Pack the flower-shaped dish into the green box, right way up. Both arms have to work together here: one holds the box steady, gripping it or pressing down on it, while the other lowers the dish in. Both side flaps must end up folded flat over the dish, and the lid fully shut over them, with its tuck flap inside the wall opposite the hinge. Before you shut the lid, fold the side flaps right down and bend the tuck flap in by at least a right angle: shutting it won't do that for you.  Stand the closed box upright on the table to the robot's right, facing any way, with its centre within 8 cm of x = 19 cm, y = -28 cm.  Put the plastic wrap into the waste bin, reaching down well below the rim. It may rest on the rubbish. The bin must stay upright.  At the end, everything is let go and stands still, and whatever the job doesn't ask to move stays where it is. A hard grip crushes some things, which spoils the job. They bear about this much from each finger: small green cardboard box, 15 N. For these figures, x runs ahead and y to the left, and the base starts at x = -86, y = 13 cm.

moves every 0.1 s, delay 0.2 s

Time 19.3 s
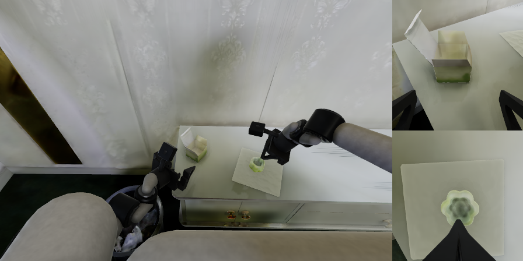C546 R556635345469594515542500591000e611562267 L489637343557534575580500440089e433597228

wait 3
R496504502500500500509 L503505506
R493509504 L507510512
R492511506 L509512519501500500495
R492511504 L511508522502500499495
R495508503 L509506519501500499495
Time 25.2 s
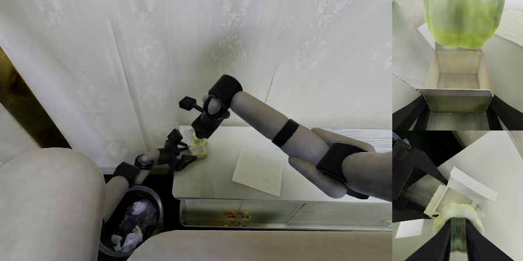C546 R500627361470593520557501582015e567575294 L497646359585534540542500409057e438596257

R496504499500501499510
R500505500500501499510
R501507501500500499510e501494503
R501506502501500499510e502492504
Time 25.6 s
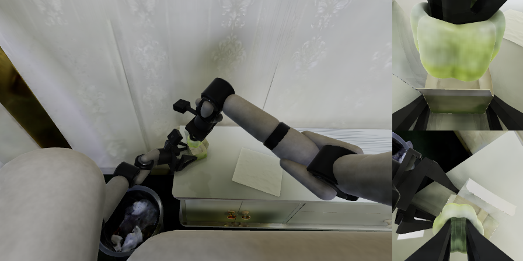C546 R497629360470593520557501582015e564576294 L497646359585534540542500409057e438596257

R500504502501500499510
R502501504501500499510
R501499502500499500510
R500497502500499500510
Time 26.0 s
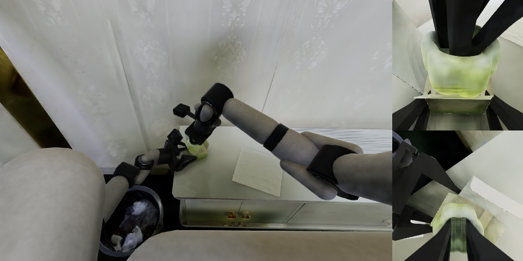C546 R497633360471594520558500582015e564575294 L497646359585534540542500409057e438596257

R500496502500500500510
R500497500500500500510
R500497500500500500510
R501499500500500500510
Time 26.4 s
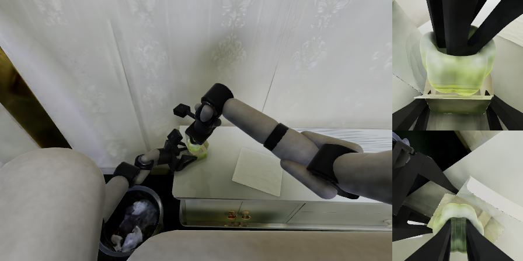C546 R497632361471594520558500582015e565575295 L497646359585534540542500409057e438596257

R501499500500500500510
R500498500500500500510
R500499500500500500510
R503500500500498500510
R505501499500496500510
R506502499500497500510
R505504500500498500510
R502505499500497500510
R501503499500498500510
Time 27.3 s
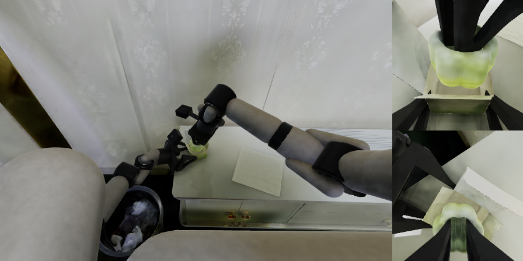C546 R499633361471594519555500584015e567574295 L497646359585534540542500409057e438596257

R502504501500499500510
R502506501500500500510e502494502
R501506500500500499510e501494502
R502505502501500499510
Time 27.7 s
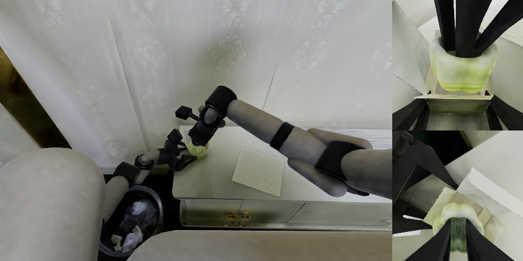C546 R499635360469594517553502585015e567573295 L497646359585534540542500409057e438596257

R502507501501500499510
R501507500501500499510
R500508500501500499510
R501509501501500499510
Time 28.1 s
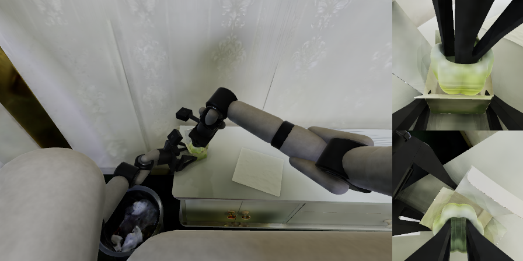C546 R499636360470594518553501585015e567572295 L497646359585534540542500409057e438596257

R500508501501500499510
R500507501501500499510
R499508501501499500510
R499506501501499500510
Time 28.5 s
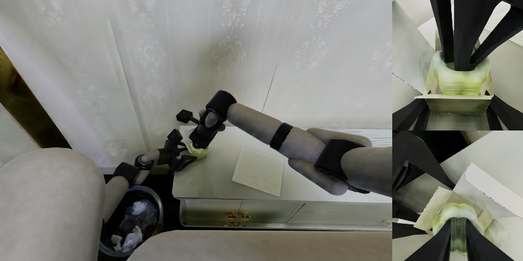C546 R499639361470594518553501585015e567572295 L497646359585534540542500409057e438596257

R499507501500500500510
R498507501500500500510
R498506501501500500510
R498506501501499500510
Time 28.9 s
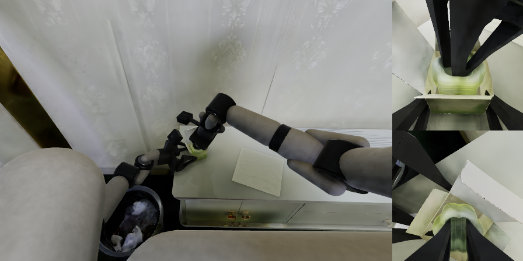C546 R499642361470594518553500585015e566573295 L497646359585534540542500409057e438596257

R498507502501499500510
R499506501501499500510
R498503501501500500510
R498501501500500500510
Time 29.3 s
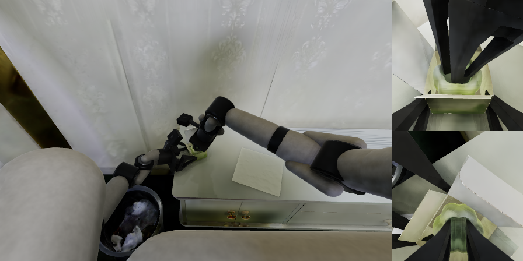C546 R499644362470594518553500585015e565573295 L497646359585534540543500410057e438596257

R499500501501500500510
R499500500501499500510
R500501501501500499510
R500500501500500499510
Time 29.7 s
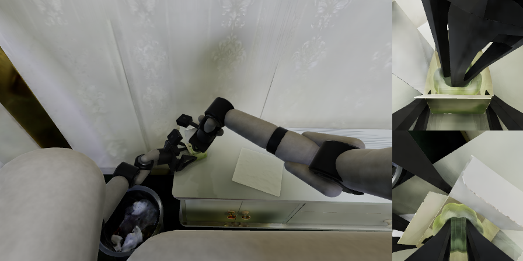C546 R499644362470594518553501585015e565573295 L497646359585534540543500410057e438596257

R499499501500500500510
R499499500500500500510
R499499500500500500510
R500498500501500500496
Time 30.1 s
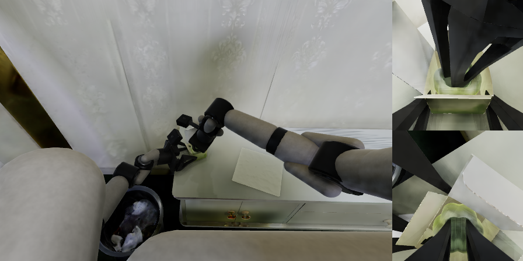C546 R499645362470594518553500585015e565573295 L497646359585534540543500410057e438596257

hold
hold
hold
hold
